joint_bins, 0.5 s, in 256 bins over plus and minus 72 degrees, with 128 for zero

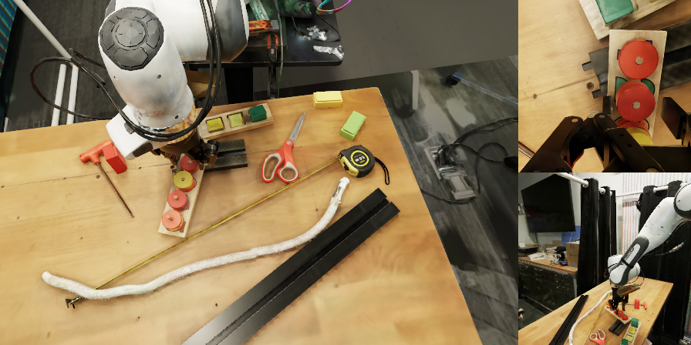R joints -19 28 15 -121 -14 142 15, 549 -39 53, -10 -2 -99, 16 99 -3, 48. Camera 864 103 642, -45 0 -89, -2 100 1

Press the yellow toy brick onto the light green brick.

131 116 130 119 134 127 142 153
